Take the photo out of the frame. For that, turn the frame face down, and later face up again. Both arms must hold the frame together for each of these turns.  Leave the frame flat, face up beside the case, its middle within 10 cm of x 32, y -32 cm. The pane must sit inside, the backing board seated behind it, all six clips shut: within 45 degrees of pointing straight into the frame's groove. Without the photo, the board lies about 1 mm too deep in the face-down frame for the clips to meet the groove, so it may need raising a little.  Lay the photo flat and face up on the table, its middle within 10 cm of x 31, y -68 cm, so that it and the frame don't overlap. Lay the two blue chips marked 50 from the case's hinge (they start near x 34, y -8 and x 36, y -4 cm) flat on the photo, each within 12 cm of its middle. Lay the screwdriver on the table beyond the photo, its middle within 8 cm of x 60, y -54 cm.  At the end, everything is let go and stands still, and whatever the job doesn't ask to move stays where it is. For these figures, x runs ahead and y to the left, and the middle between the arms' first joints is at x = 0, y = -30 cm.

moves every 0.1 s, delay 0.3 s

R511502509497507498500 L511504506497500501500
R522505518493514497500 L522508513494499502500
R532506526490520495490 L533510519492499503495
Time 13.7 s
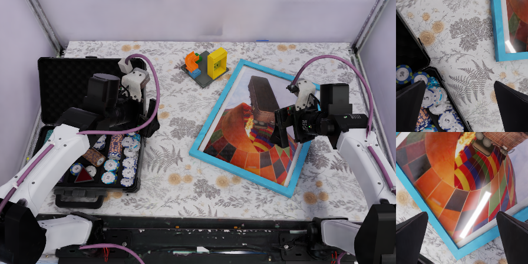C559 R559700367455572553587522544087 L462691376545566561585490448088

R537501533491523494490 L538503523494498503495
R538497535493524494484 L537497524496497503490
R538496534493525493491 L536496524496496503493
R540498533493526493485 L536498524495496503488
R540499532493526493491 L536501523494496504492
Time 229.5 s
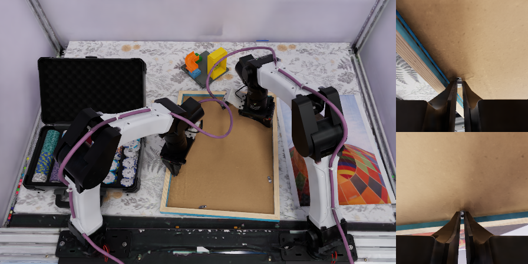C559 R554724389509600498532499595007 L481730352505600495592493461007

L498502508
L498502508503500501493
L498502508503500501493
L498502508503500501493
L498502508503500501493
L498502508503500501493
L498502508503500501493
L498498508503500501493
L498494509503500501493
L499493508503508501493
L499492508504517501493
L500492508505524501493
L500492507505530500493
L501492506505533500493
L502492505506535500493
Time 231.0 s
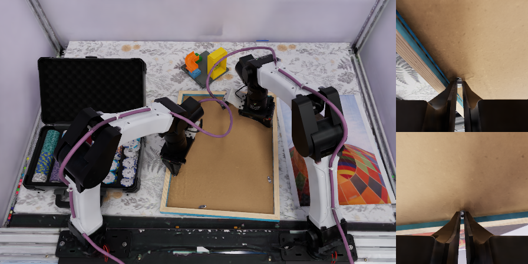C559 R554724389509600498532499595007 L480730352505600495590493456007

L502492504506536500493
L502492504505536500493
L502492503505537500493
L502492503506540500493
L503493503505536499494
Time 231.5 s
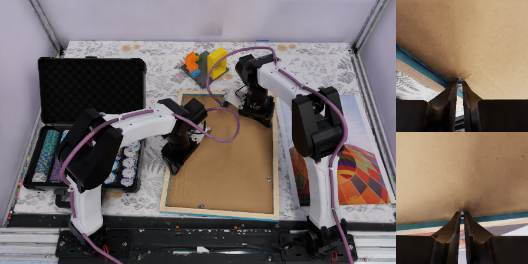C559 R554724389508600498532499595007 L481730353504600496573494432007

L503495503505531499494
L503496503504527499494
L504498502504525498494
L504499501503524498494
L504501501503523498494
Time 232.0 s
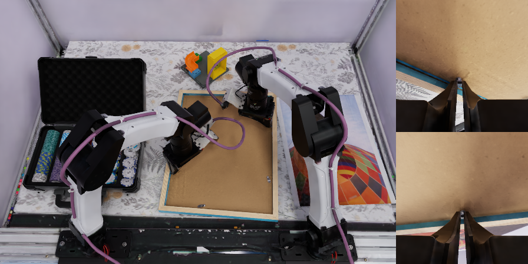C559 R554724389508600498532499595007 L480730353503600497555496417007

L504502501503523498494
L504503500503522498494
L504503500504528498494
L504502500504533498494
L504502499504538498494
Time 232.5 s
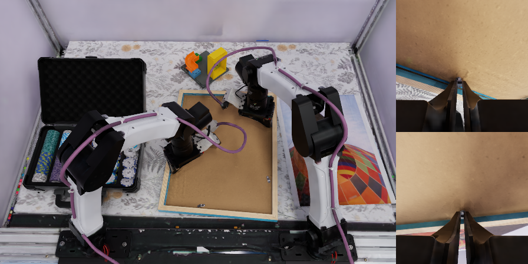C559 R554724389508600498532499595007 L480730353503600497547496412007

L504502499504540499493
L504502499503534499493
L504502499502526499493
L504503499501517499493
L504503499501512498493
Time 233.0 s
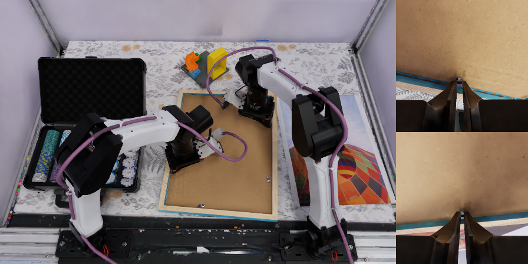C559 R554724389508600498532499595007 L481729353503600499520499402007

L504502499501510498493
L504503499501509498493
L504503499501508498493
L504502499501508498493
L504503499501507498493
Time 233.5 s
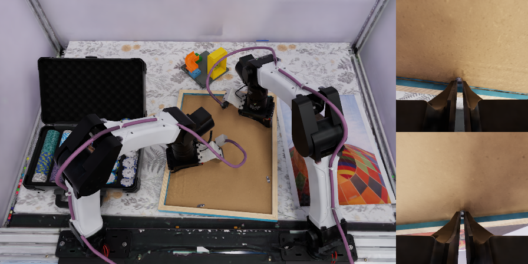C559 R554724389508600498532499595007 L480730353503600499512499401007

L504503499501507498493
L504502499501507498493
L504503499501507498493
L504502499501507498493
L505501499501507498514
L506499499501507498509
L506499499501507498507
L504500496500506499500
L504488496499506499500
